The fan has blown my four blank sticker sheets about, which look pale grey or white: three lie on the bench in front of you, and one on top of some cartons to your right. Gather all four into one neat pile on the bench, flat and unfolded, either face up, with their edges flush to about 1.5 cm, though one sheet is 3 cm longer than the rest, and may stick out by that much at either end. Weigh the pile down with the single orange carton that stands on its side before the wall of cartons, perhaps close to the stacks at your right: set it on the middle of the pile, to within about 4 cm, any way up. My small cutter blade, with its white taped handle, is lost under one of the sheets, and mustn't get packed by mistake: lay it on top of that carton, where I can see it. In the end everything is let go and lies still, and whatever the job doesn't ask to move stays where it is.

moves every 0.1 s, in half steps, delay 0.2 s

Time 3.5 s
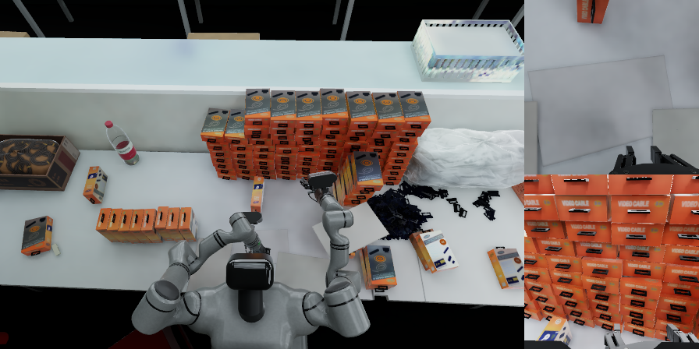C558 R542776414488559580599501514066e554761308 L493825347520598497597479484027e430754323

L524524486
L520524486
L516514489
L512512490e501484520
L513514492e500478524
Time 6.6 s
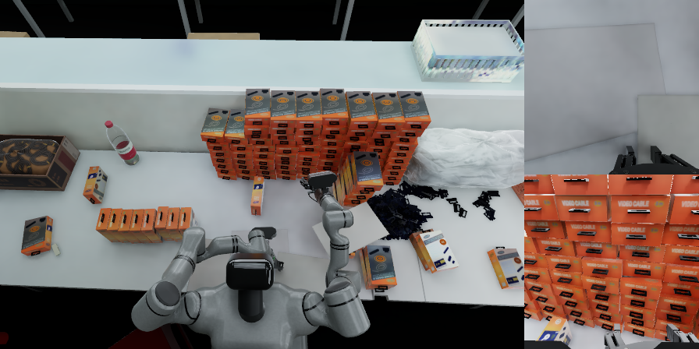C558 R542776414488559580599501514066e554761308 L506840338521598497597479484027e437745331

L507504495e508482513
L502504502
L500506502
L502508498
L501508496
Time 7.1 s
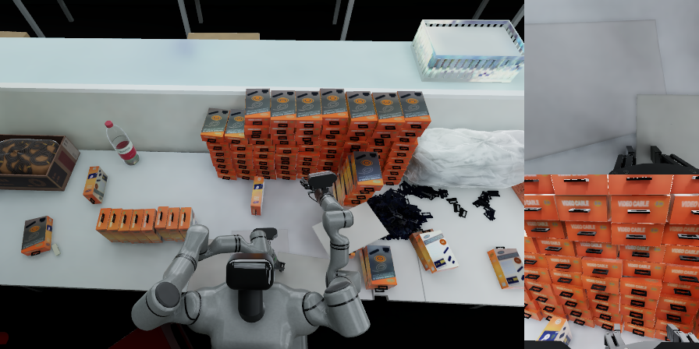C558 R542776414488559580599501514066e554761308 L507842338520598497597479486027e439743332

L500500500
hold
L500498500
hold
hold
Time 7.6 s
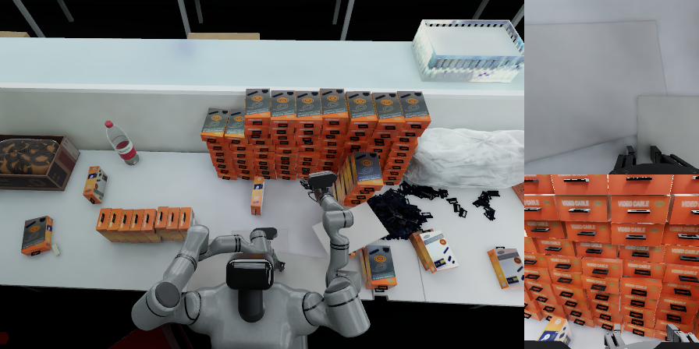C558 R542776414488559580599501514066e554761308 L507842338521598497597479485027e440743332

hold
L500500500500500500474
L500502500500500500474
L500502500500500500485
L502500498500500500493
L502500498500500500493
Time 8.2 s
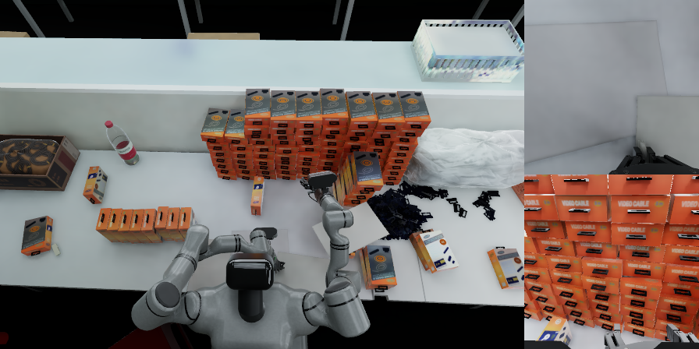C558 R542776414488559580599501514066e554761308 L507842338520598497597479485009e439743332

L502500498500500500493
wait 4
L476470500
L454442502
L423430523
L408426532
L413444537503494504493
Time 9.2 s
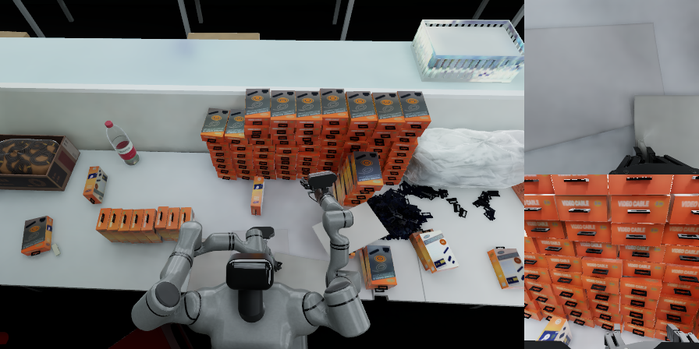C558 R542776414488559580599501514066e554761308 L502834337521598496596478484009e433740335

L422464542501494506492
L431470536501494506492
L454480526
L452492528501496504492
L443496536499494506492
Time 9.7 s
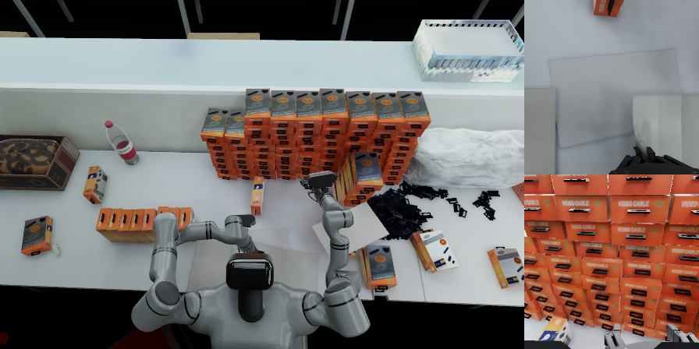C558 R542776414488559580599501514066e554761308 L484822344518598497597482487009e417733339

L435498546500490510492
L439508545500490510492
L441518545502492510492
L457514532501492508492
L464520528501492508492
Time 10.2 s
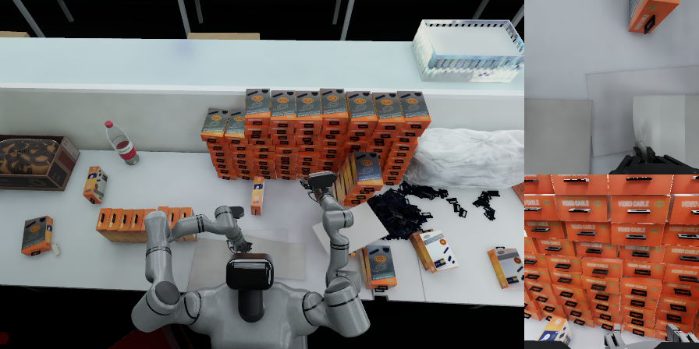C558 R542776414488559580599501514066e554761308 L471823353512599498599488492009e411729339

L463530531500492510492
L464538528500490512492
L475538520502490512492
L482536515501494508492
L488532512
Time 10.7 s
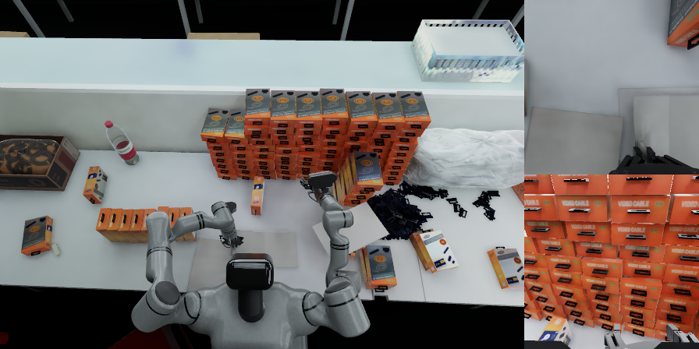C558 R542776414488559580599501514066e554761308 L461830361502600499600498500009e412731339

L493520505e503518491
L494520501e502518489
L492522501
L494518503
L496516501
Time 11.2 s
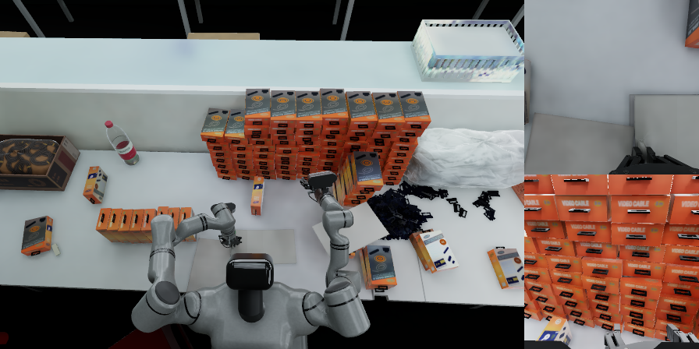C558 R542776414488559580599501514066e554761308 L458836363500600500600500502009e415734337

L496516501
L494516501
L496510501
L498510500
L498514500
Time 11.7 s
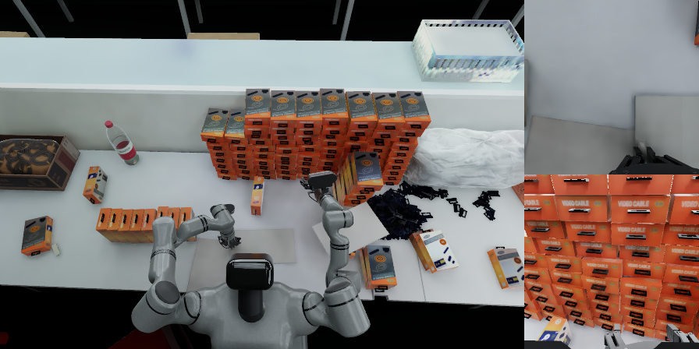C558 R542776414488559580599501514066e554761308 L457840364500600500600500502009e415736337

L498514500
L498508498
hold
hold
hold
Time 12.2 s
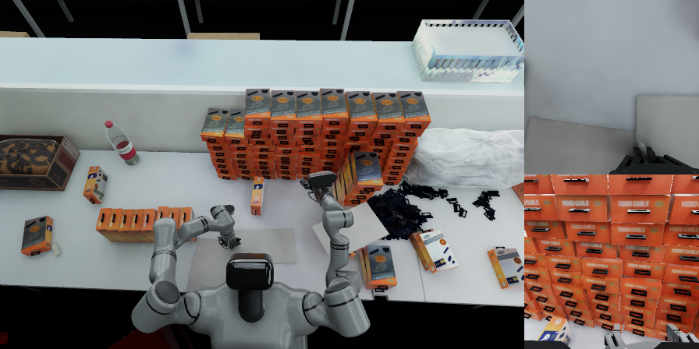C558 R542776414488559580599501514066e554761308 L457842364500600500600500502009e416737336

hold
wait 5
L500498500500500500518
L500496500500500500518
L496490503500502502515
L494484503500504502500
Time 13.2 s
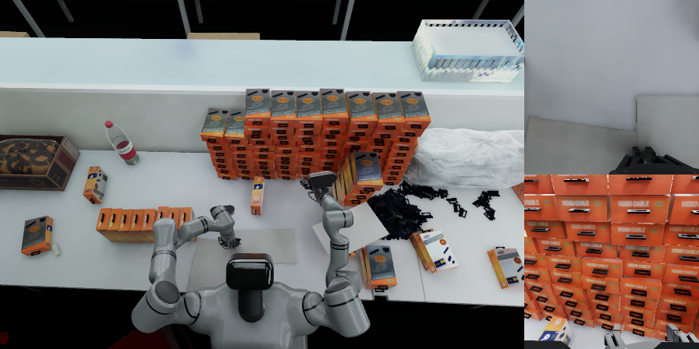C558 R542776414488559580599501514066e554761308 L457842364500600500600500502017e416737336

L494480503500518502500
L492480503500532502500
L491482506500536502500
L487484506500536502500
L487484506500536502500
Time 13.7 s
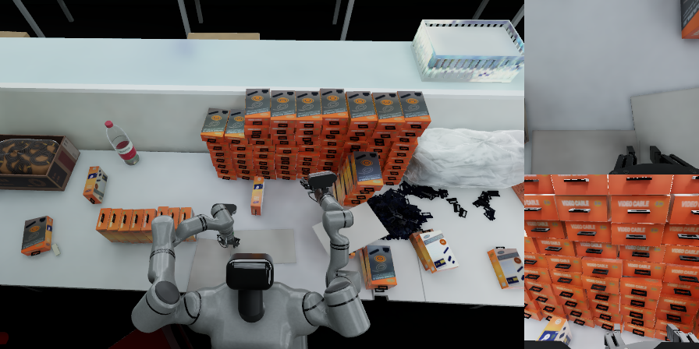C558 R542776414488559580599501514066e554761308 L456838364499600500599501485026e414735337

L485486507500536502500
L485488509500536502500
L483488509498534502500
L485490509498534500500
L483492509500536502500
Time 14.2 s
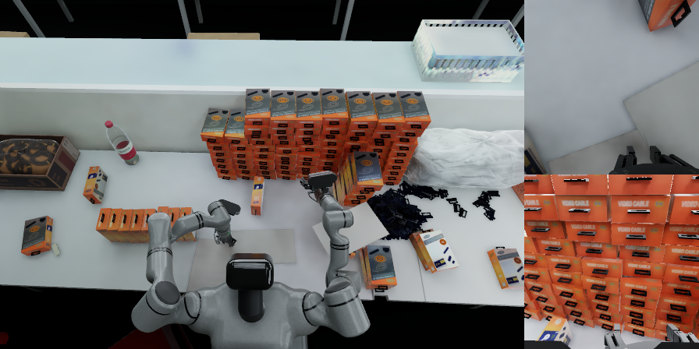C558 R542776414488559580599501514066e554761308 L452835365498600500588502452026e412731338

L481494509500536502500
L483494509498536502500
L481496509498534502500
L483498509500534502500e491502495
L483498509500534502500e491504495
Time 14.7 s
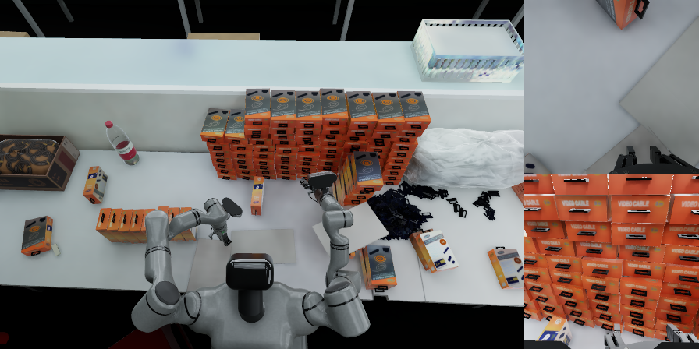C558 R542776414488559580599501514066e554761308 L448834367496600500566503425026e410729339

L481502505498534502500
L481502507498534502500
L481504507498534502500
L483506507498536500500
L483506509498536500500
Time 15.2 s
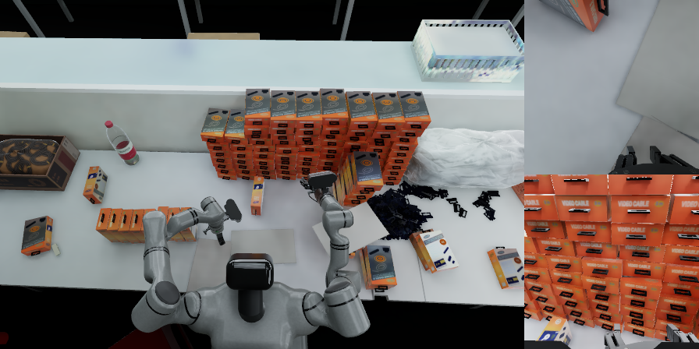C558 R542776414488559580599501514066e554761308 L444834369495600501537503407026e409729338

L483508507498534502500
L485510507498534502500
L489512506498534502500
L492514503498534500500
L498508500498520500500
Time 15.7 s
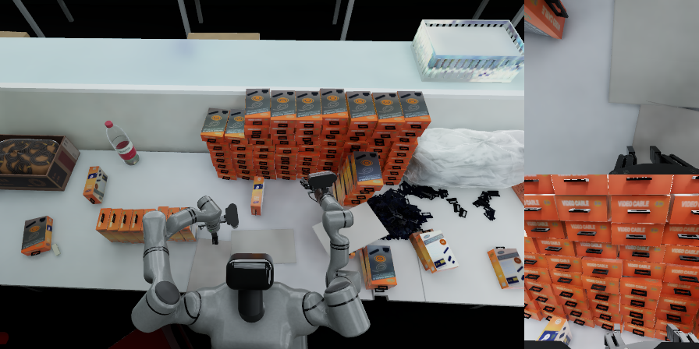C558 R542776414488559580599501514066e554761308 L439836371494600501504502400026e409729338

L498508500498508500500
L498512500498510500500
L500512500500508500500
L502512500
L498514500
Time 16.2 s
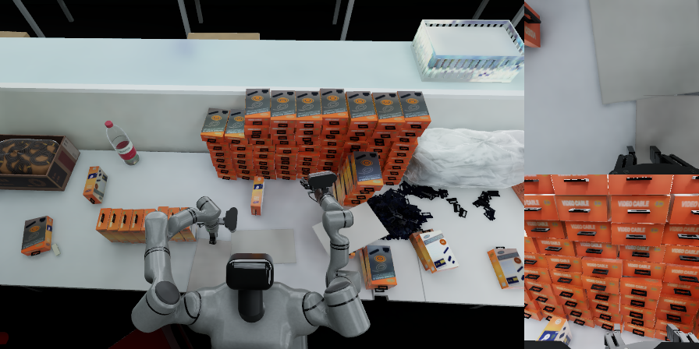C558 R542776414488559580599501514066e554761308 L438839372493600501488500401026e410730338

L498512500
L500506498
hold
hold
hold
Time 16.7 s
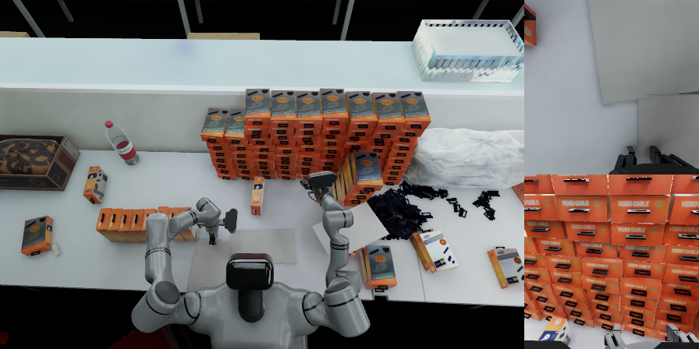C558 R542776414488559580599501514066e554761308 L437841372493600502487501401026e410731338

hold
L502504500
L502508500
L500510498
L500508498
L500508498
L500508500
L500510500
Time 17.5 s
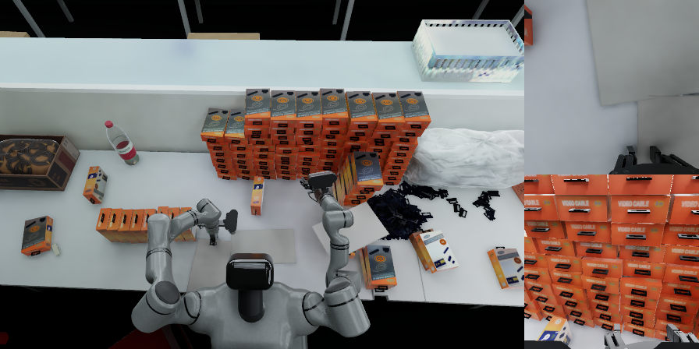C558 R542776414488559580599501514066e554761308 L437842372493600501487501401026e411732338

L500500500
hold
hold
L500498500
L498496500
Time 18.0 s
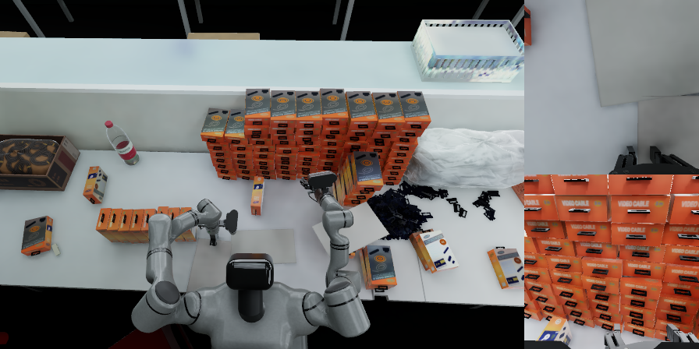C558 R542776414488559580599501514066e554761308 L437843372493600501487500401026e412732338

L498496500
hold
L498500500500500500475
L498500500500500500475
L498500500500500500486
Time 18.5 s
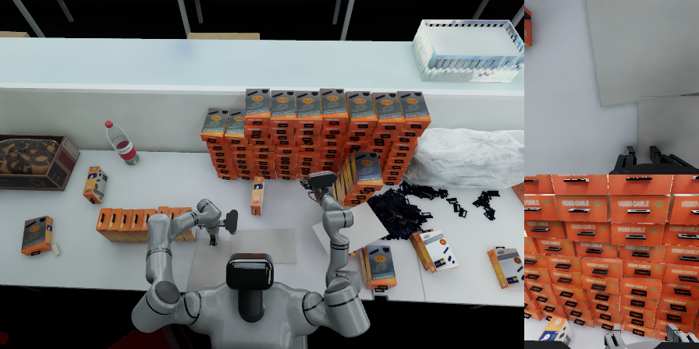C558 R542776414488559580599501514066e554761308 L438842371493600501487501401020e411732338

L498500500500500500492
L500500500500500500492
L500500500500500500492
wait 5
L496498487
L489494471
L475490472
L464488480
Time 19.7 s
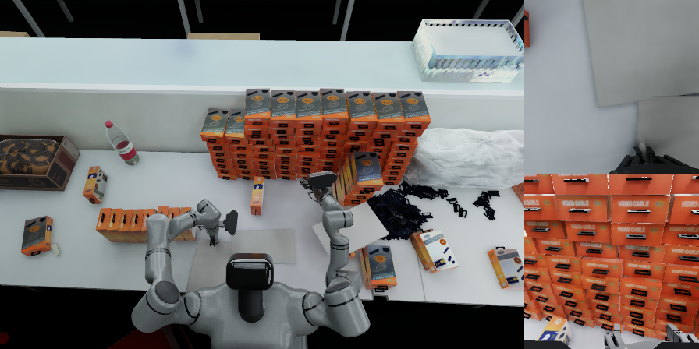C558 R542776414488559580599501514066e554761308 L437842369494600501487501401009e409732337

L467474485
L475460486
L503446491500506498492
L527442493501512496492
L553448499503522493492
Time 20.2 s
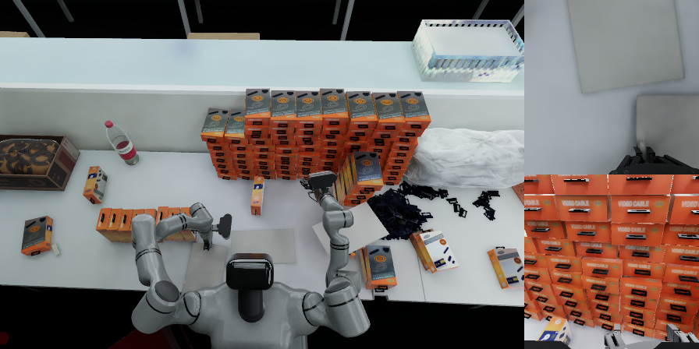C558 R542776414488559580599501514066e554761308 L432836364494600501486500401009e401727336

L559458500501528492492
L549470500501522494492
L551478500503522493492
L561480500503528491492e517506507
L557484501501522492492e519508505
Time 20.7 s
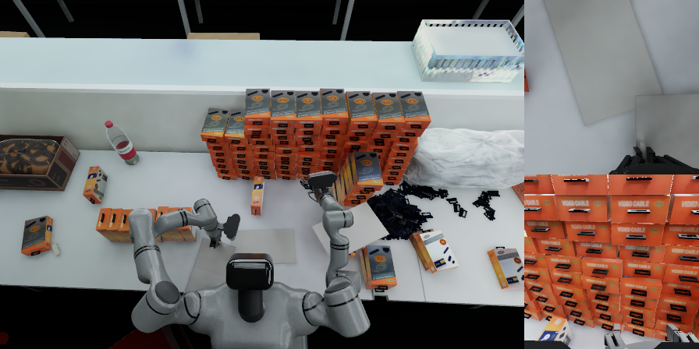C558 R542776414488559580599501514066e554761308 L444825363500600503468502405009e401722338

L558490496501522494492
L566490497503528493492
L560490498503524491492
L563494500505522491492
L567498501505526491492
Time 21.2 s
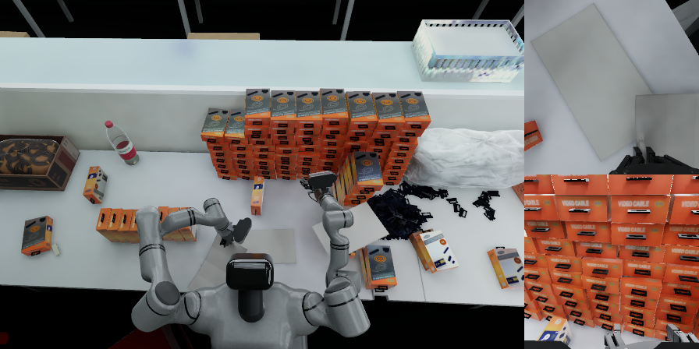C558 R542776414488559580599501514066e554761308 L459822363508600504447507415009e407722340

L563498500503522493492
L561498500505522493492
L573500500507528491492
L563502500505522493492
L561504500505522493492
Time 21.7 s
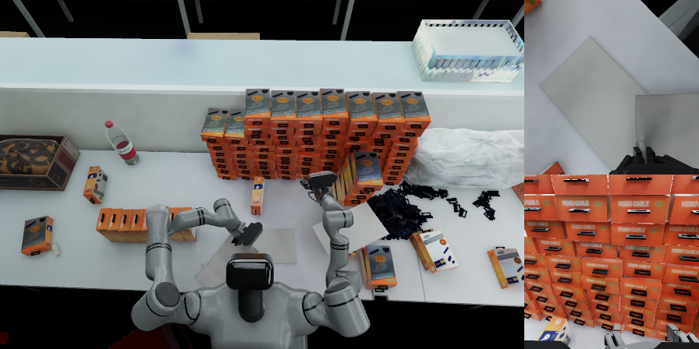C558 R542776414488559580599501514066e554761308 L474821363515599505431514429009e413724342

L569506501507526491492
L562506498505522493492
L562508498505522493492
L571512500509526492492e541526493
L560510498507522493492e533524492
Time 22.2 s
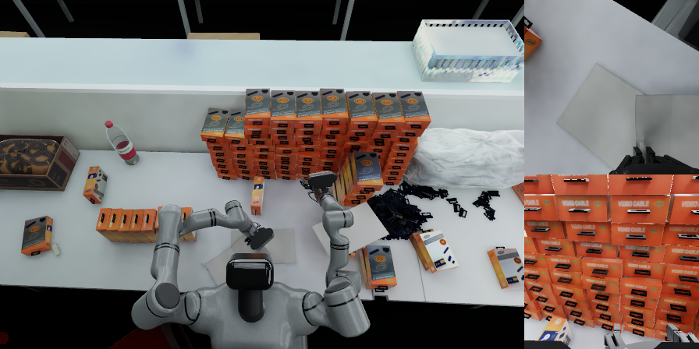C558 R542776414488559580599501514066e554761308 L488823364522597506419522445009e422726342

L558516494507524493492
L565520499511530490492
L570522494512534490492
L560524494512534490492
L550524496512534490492
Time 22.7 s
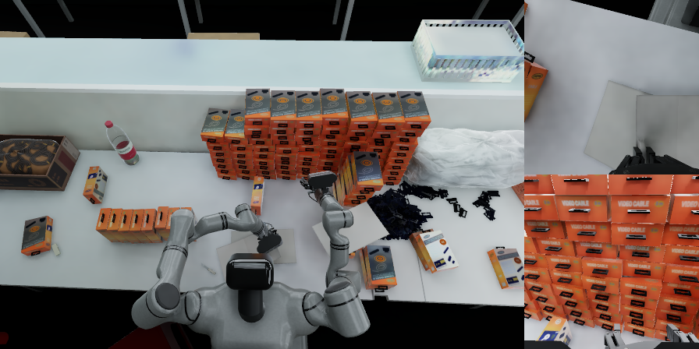C558 R542776414488559580599501514066e554761308 L504826365531595508410532469009e431731341

L544526497513532492492
L536526496509522494492
L534524494505512495492
L521514494502506498492
L517512493
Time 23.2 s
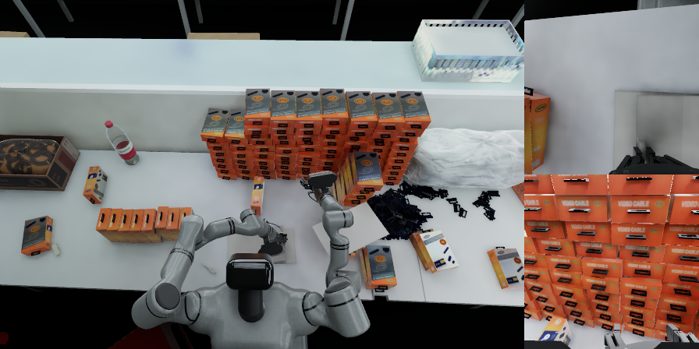C558 R542776414488559580599501514066e554761308 L514832365539591510408540497009e437736338

L516514497
L515512495
L515510495
L511510496e516494499
L511512496e516494499
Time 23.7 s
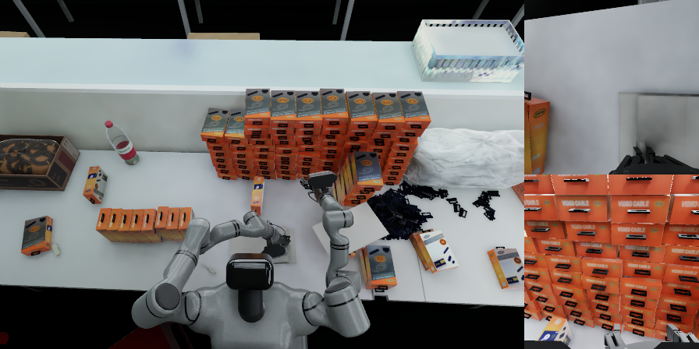C558 R542776414488559580599501514066e554761308 L518836365540591509408540499009e442738336

L512510498
L510512498
L509510494
L505504495
L504500497
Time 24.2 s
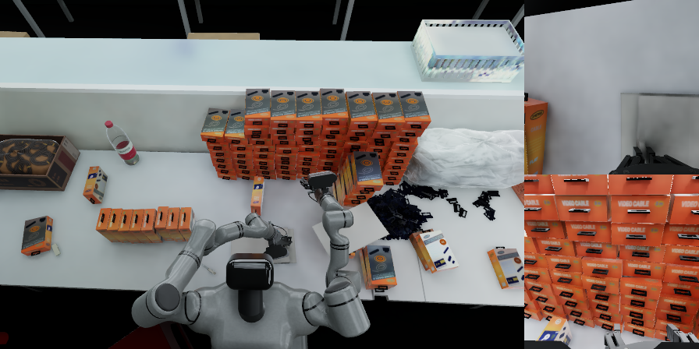C558 R542776414488559580599501514066e554761308 L519839365540591509408540499009e445738334

hold
hold
hold
hold
R503500469489498496460 L502498498500500500518
R508502440480496489460 L502498498500500500518
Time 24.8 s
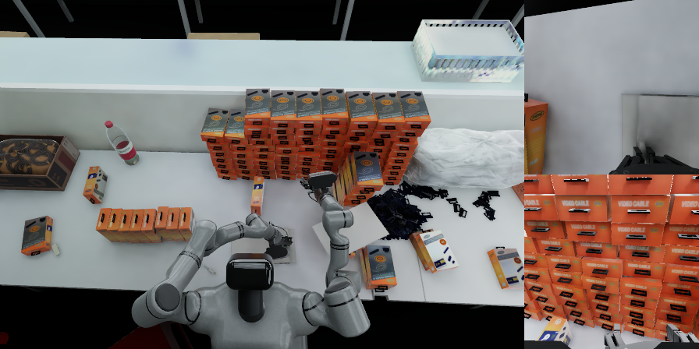C558 R542776414488559580599501514066e555761308 L520839365540591509408540499009e446738334

R508496452484496490471e547480512 L500498500500500500515
R508500450482496491490e554474517 L490476502498492498500
R516502437477494486500 L482450501494484499500
R514500439480494487500 L475448508496484501500
R508498440480494489500 L464450512494482501500
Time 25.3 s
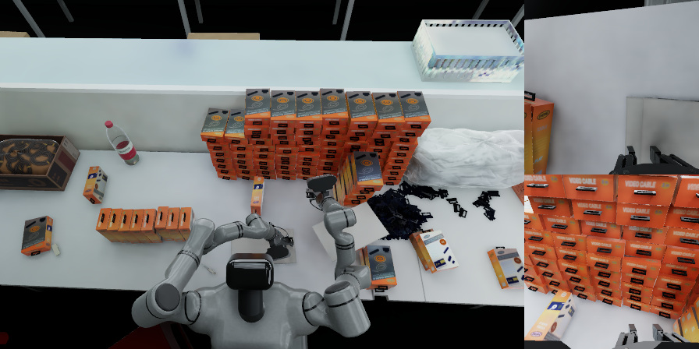C558 R544777402490571569598497517026e562757311 L520836363541591509409541494026e443736336

R511502431476494488500 L456444505492478499500
R508500440478492490500 L455448508492478499500e447456525
R508502440478492490500e532466523 L449454509494478499500e446458519
R509506434476494490500e538462520 L442452508492474499500
R514504439478492490500 L444458507492478499500
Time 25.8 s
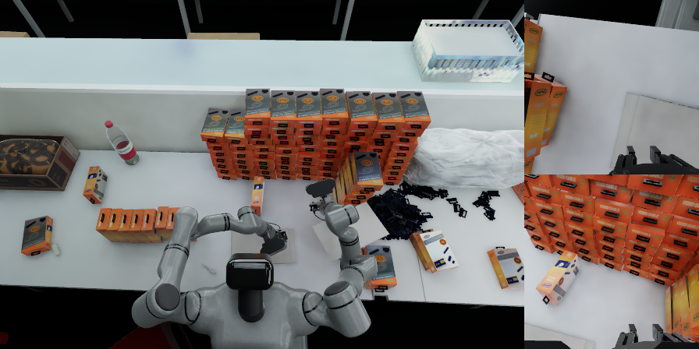C558 R546778385494585553597492524026e567751318 L512822363540591509412541474026e431728342

R513506443478492490500 L441464508492476499500
R509510444476492490500 L435464501490474500500
R510510450478492490500 L438468504492478501500
R511510456476492490500e535454512 L436470505492476499500
R511512458474490490500e527456514 L433472501491474497500e434490483
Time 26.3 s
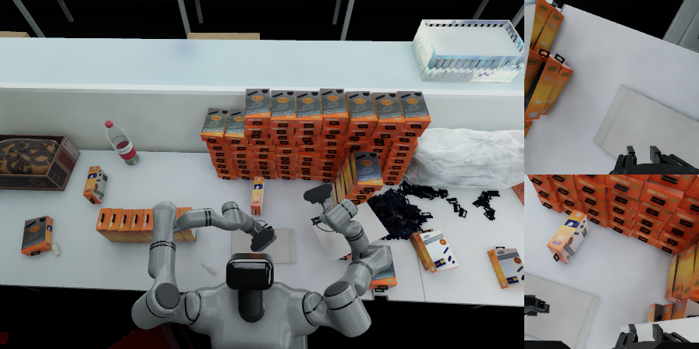C558 R548780369498594533594490532026e575742321 L498812363539592510421539453026e416720343

R510508466479492493500 L434476503492476499500e440492482
R507510468485496496500 L431480501492476499500
R505516469489496496500 L429478498490474500500
R503516471491498495500e523480492 L433480499490474500500
R504516475e532478486 L433480501492474499500
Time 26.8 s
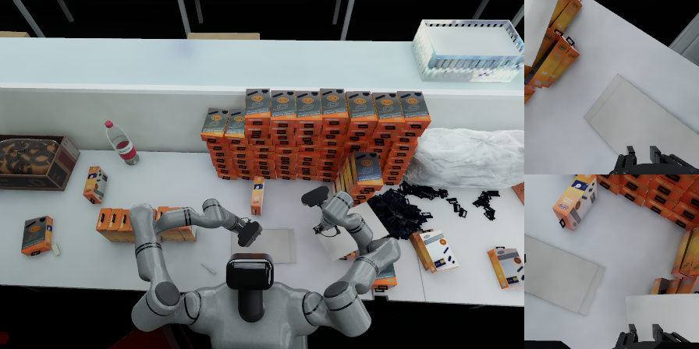C558 R549784360503599516591491540026e580735323 L483806363539592511433536435026e402717339

R507514481 L427482498492474499500
R507516481 L431486499492476499500
R503516483e525488482 L431486499490476500500
R502518486e530480483 L427486498489474498500
R506512489 L431488498492476499500e455492459
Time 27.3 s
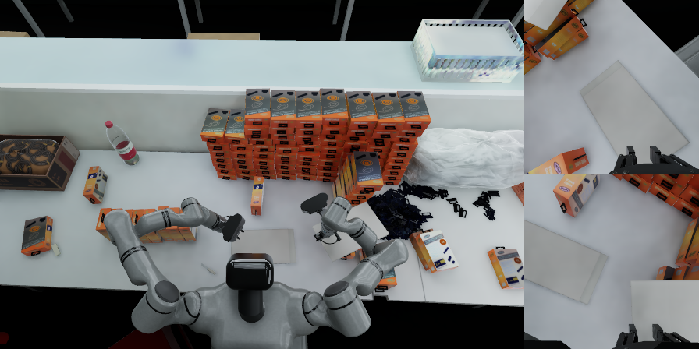C558 R550788354504599513591491540026e584733320 L468801363538592512449531420026e389712332

R505512491 L430490496492474499500e458494456
R503514491 L428490494489474498500
R501514492e520478488 L428492496490476500500
R501514494e523472490 L433492497490476500500
R506508497 L437494497492476499500
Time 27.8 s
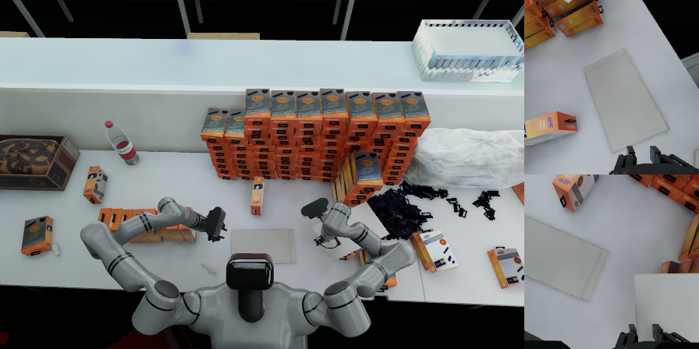C558 R550791351504599513591491540026e588731317 L451797363537592512468525409026e378709322

R504508497 L440496496492478499500
R502506498 L455496495494484499500
R500504498e508486497 L463498498496490501500
Re510484498 L469500497496492501500
L475500496498494500500
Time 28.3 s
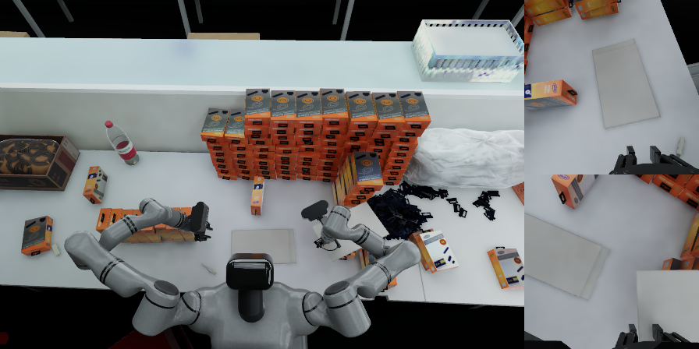C558 R551794350504599513591491540026e590728316 L438796363536592513484520403026e373705315

L479500495498494500500
L481500497
L484498499498496500500
L481500497
L483500497498496500500
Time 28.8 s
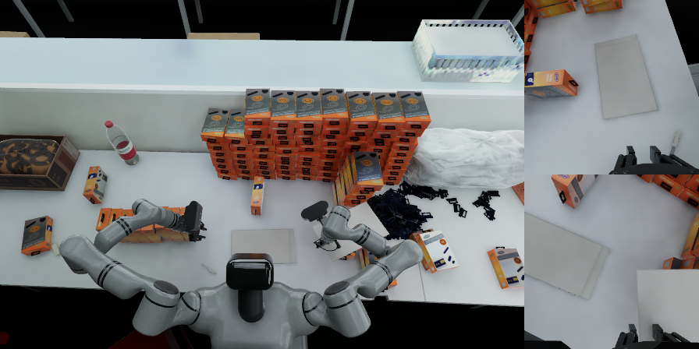C558 R551794350504599513591491540026e591726316 L433795362536592513488518402026e371704312

L488500498
Re506488499 L493500497
Re506490499
hold
hold
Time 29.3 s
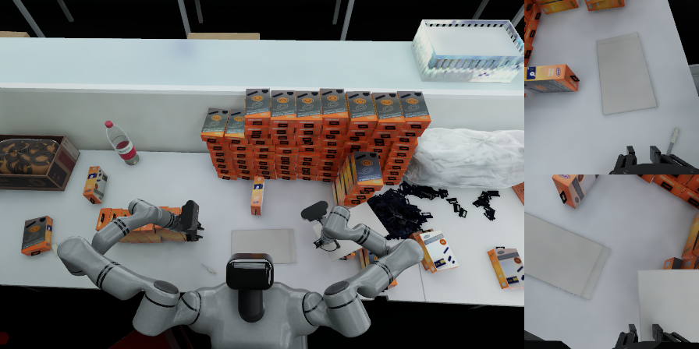C558 R551794350504599513591491540026e592726316 L430795362535593513490517402026e371704311

hold
hold
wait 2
R501502504
R499504508
R500504510
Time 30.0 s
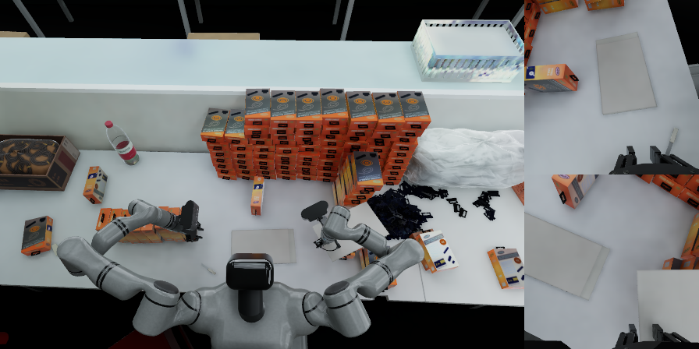C558 R551794350504599513591491540026e592725316 L430795362535593513490517402026e371704310

R500504510
R499506506
R498508502
R498510500
R500510500
